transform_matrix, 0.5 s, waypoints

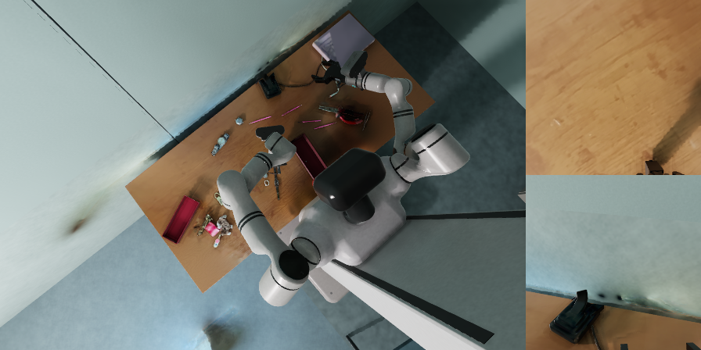R 425 -339 130, 79 19 -58, 25 -97 3, 64. L 267 14 13, 0 0 -100, -54 -84 0, 0. Camera 118 199 1213, 12 -10 -99, -63 -77 0
right matrix: 0.559 0.250 0.790 0.425 0.168 -0.968 0.188 -0.339 0.812 0.028 -0.583 0.130; gripper: 0.064
left matrix: 0.844 -0.536 0.001 0.267 -0.536 -0.844 -0.005 0.014 0.003 0.004 -1.000 0.013; gripper: 0.000

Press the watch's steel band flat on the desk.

left matrix: 0.844 -0.537 -0.001 0.262 -0.537 -0.844 -0.004 0.017 0.002 0.004 -1.000 0.040; gripper: 0.039
